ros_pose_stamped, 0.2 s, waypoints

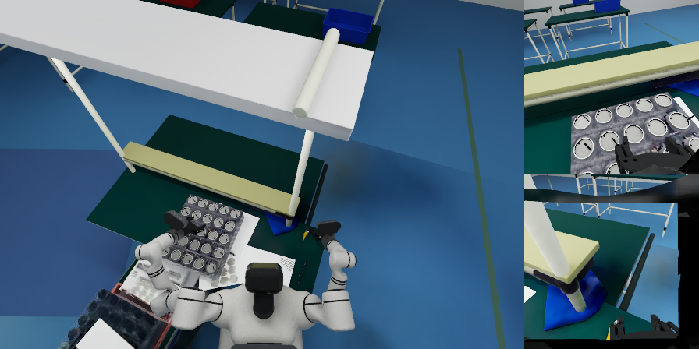R 386 -272 124, 66 9 -74, 12 -99 -2, 46. L 390 311 176, 65 -35 -68, -54 -83 -8, 62. Camera -123 14 1387, 55 0 -84, 1 -100 1
right_pose: {position: {x: 0.3857, y: -0.2716, z: 0.1239}, orientation: {x: -0.932, y: -0.054, z: -0.357, w: 0.029}}
right_gripper: {position: 0.0463}
left_pose: {position: {x: 0.3897, y: 0.3111, z: 0.1760}, orientation: {x: 0.872, y: -0.277, z: 0.395, w: 0.077}}
left_gripper: {position: 0.0620}

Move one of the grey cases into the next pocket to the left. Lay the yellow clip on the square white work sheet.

right_pose: {position: {x: 0.3704, y: -0.2571, z: 0.1023}, orientation: {x: -0.945, y: -0.031, z: -0.326, w: 0.018}}
right_gripper: {position: 0.0462}
left_pose: {position: {x: 0.3716, y: 0.3034, z: 0.1716}, orientation: {x: 0.860, y: -0.345, z: 0.364, w: 0.090}}
